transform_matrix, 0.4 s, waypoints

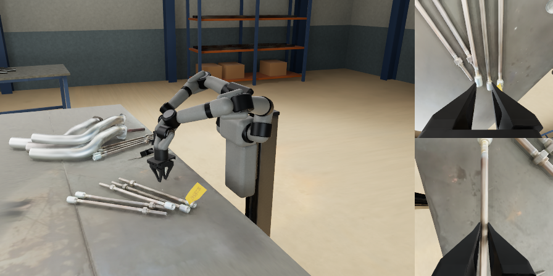R 371 -218 65, 12 42 -90, 96 -28 0, 13. L 493 138 130, 0 0 -100, -93 -38 0, 29. Base. Camera 945 1417 795, -43 -84 -34, -89 46 0
right matrix: 0.254 0.960 0.120 0.371 0.861 -0.281 0.423 -0.218 0.440 -0.004 -0.898 0.065; gripper: 0.013
left matrix: 0.379 -0.925 0.000 0.493 -0.925 -0.379 -0.002 0.138 0.002 0.001 -1.000 0.130; gripper: 0.029
base: 0.000 0.000 0.000

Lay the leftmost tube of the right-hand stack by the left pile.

right matrix: 0.002 1.000 -0.006 0.339 0.900 0.001 0.436 -0.129 0.436 -0.006 -0.900 0.061; gripper: 0.000
left matrix: 0.378 -0.926 -0.002 0.493 -0.926 -0.378 -0.003 0.138 0.002 0.003 -1.000 0.130; gripper: 0.030
